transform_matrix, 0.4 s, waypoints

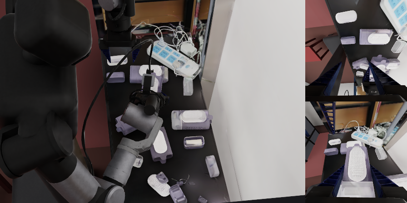R 315 151 110, 21 80 -57, 97 -26 0, 75. L 222 282 160, -2 -20 -98, 99 -16 1, 87. Camera 196 -628 1325, 8 52 -85, 99 -16 0
right matrix: 0.147 0.967 0.209 0.315 0.549 -0.256 0.796 0.151 0.823 -0.002 -0.568 0.110; gripper: 0.075
left matrix: 0.155 0.988 -0.018 0.222 0.968 -0.156 -0.198 0.282 -0.199 0.014 -0.980 0.160; gripper: 0.087

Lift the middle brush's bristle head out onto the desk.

right gripper: 0.035
left matrix: 0.243 0.969 -0.039 0.331 0.945 -0.245 -0.214 0.209 -0.217 0.015 -0.976 0.161; gripper: 0.088
